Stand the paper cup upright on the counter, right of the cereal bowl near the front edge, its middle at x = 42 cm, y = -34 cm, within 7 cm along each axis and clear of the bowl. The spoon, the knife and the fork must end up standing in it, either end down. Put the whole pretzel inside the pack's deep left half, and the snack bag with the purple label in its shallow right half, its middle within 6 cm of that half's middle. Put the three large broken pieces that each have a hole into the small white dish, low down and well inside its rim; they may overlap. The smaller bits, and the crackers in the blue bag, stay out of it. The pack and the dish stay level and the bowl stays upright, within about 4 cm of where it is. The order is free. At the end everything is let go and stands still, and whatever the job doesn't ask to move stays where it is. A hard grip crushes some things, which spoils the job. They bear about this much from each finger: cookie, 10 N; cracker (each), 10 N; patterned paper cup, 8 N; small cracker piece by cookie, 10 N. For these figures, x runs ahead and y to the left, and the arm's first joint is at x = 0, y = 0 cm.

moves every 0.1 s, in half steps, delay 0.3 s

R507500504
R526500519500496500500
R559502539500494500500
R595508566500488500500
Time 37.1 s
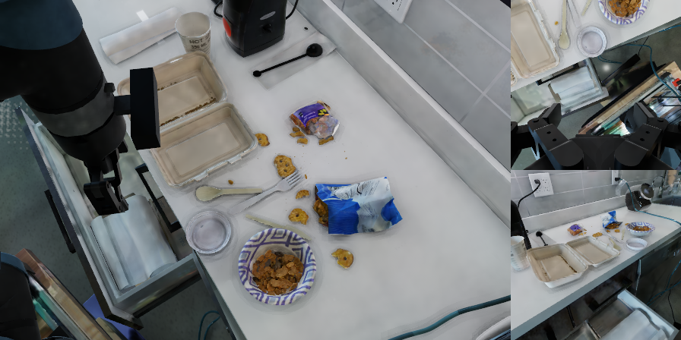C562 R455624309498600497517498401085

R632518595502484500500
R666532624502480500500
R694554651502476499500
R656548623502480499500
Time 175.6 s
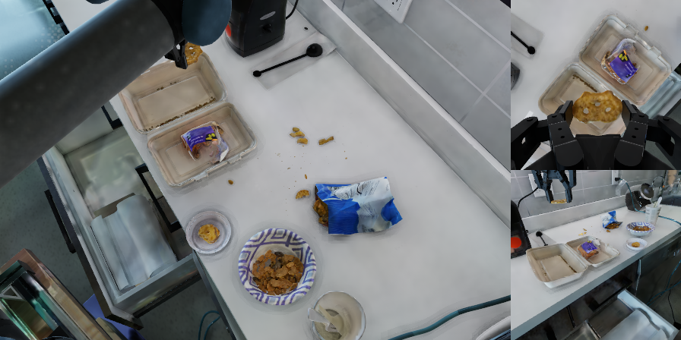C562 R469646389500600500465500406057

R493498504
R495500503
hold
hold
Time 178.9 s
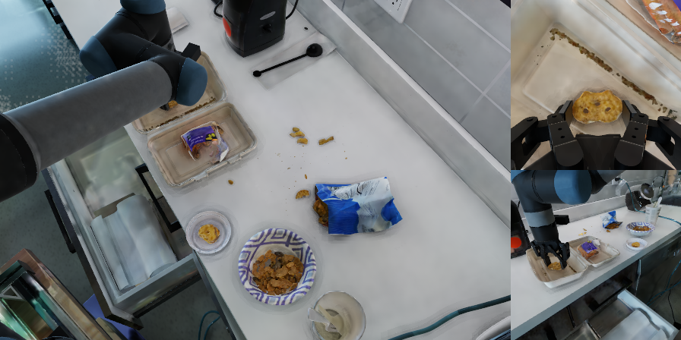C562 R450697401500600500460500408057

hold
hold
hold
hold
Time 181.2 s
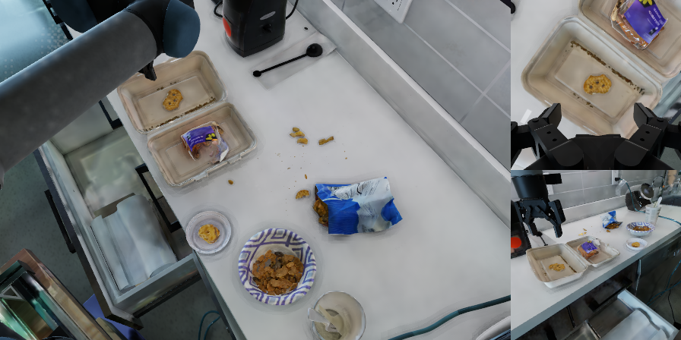C562 R450668401500600499460500408085

hold
hold
hold
hold
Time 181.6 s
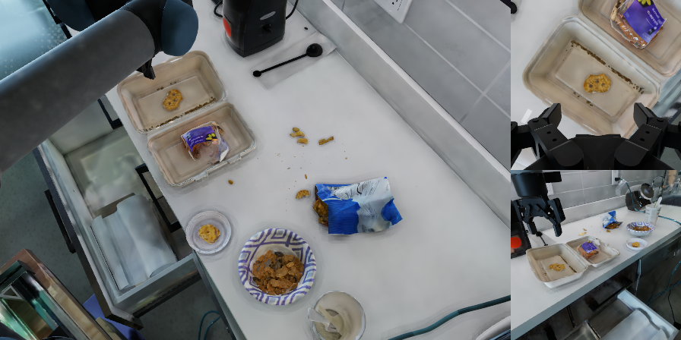C562 R450667401500600500460500408085

hold
hold
hold
hold
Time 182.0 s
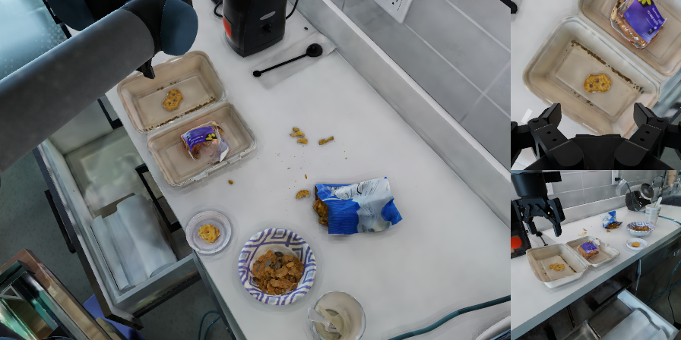C562 R450667401500600500460500408085

hold
hold
hold
hold
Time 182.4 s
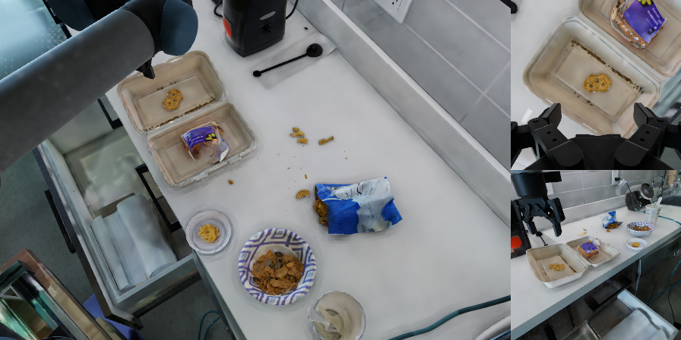C562 R450667401500600500460500408085

hold
hold
hold
hold
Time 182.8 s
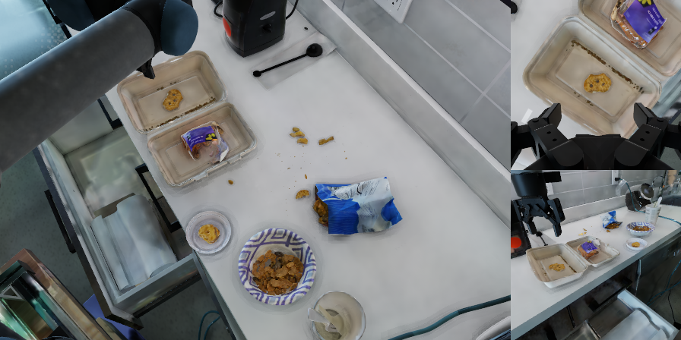C562 R450667401500600500460500408085

done
